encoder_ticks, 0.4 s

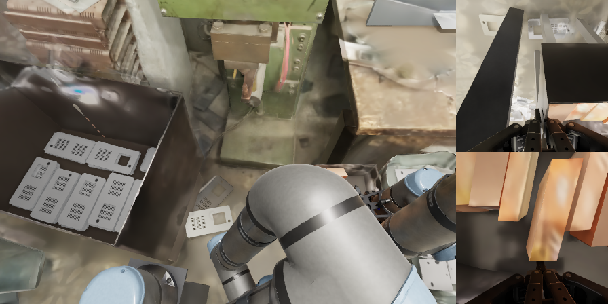R joints -69 -125 -149 5 93 -90, 343 -296 -129, 0 5 -100, 94 35 2, 0. L joints -144 -146 -144 57 73 -160, 95 -191 -98, 11 -64 -76, 99 17 0, 6. Camera 60 57 762, 45 14 -88, 18 -98 -7
1268,630,351,2103,3101,1028,0,408,391,411,2696,2881,228,6

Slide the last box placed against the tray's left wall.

1316,645,344,2096,3100,1076,0,408,391,411,2696,2881,228,0
